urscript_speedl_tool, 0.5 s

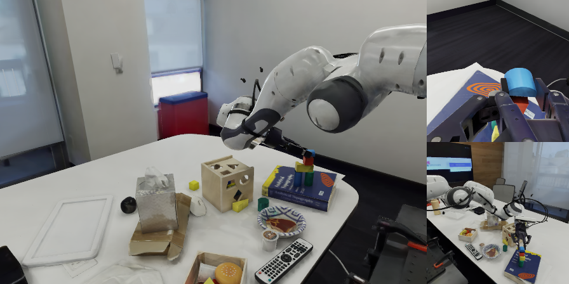R 325 418 950, 91 41 -9, -4 -13 -99, 34. Camera 599, -1 36 93, 100 2 0

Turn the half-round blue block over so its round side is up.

speedl(in_tool([0.000, -0.001, -0.002, 0.00, 0.00, 0.00]), a=5)
rq_move(75)
